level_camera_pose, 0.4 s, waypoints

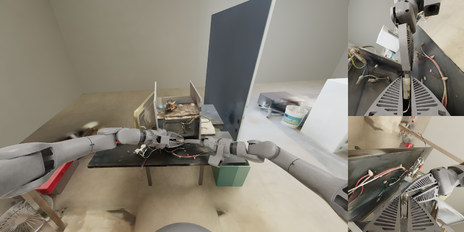R 67 529 618, -80 27 53, -51 -77 -37, 16. L 28 532 637, 78 46 42, -14 79 -60, 19. Base. Camera 615, -1 50 87, 100 2 0
R517632404420527553449423463016 L507633409578546542486579440019 B500500500

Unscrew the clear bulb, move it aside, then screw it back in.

R523630401420527554449423463009 L507633409578546542486579440000
